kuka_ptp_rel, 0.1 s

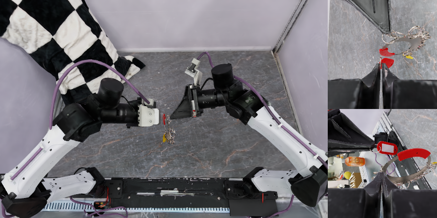R joints 37 72 71 -29 -46 38, 176 0 321, 5 94 -33, 48 -31 -82, 1. L joints -45 61 78 -51 24 45, 172 65 330, 24 -83 -51, -90 0 -43, 1. Camera -164 9 963, 49 3 -87, 1 -100 -3

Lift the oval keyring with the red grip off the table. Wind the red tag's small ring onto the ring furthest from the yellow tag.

R: GRIP(0.0)
L: PTP_REL {A1 -0.86, A2 1.91, A3 2.28, A4 -1.67, A5 -1.67, A6 -0.32}
L: GRIP(0.0)
